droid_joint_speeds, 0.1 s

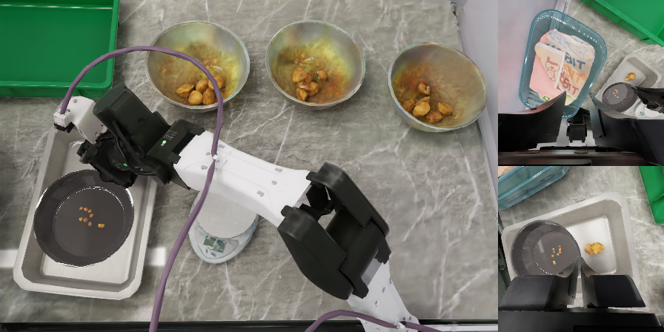R joints 53 128 98 -18 -19 -8, 297 174 66, 12 72 -68, 94 -30 -16, 4. L joints 24 72 76 -64 0 0, 244 415 219, 44 19 -87, 41 -91 1, 46. Camera 3 -10 848, 37 -8 -93, -2 -100 8

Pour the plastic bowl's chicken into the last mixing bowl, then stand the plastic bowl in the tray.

[0.00, 0.02, -0.01, -0.01, -0.01, 0.01, 1.00, 0.00, 0.00, 0.00, 0.00, 0.00, 0.00, 0.44]
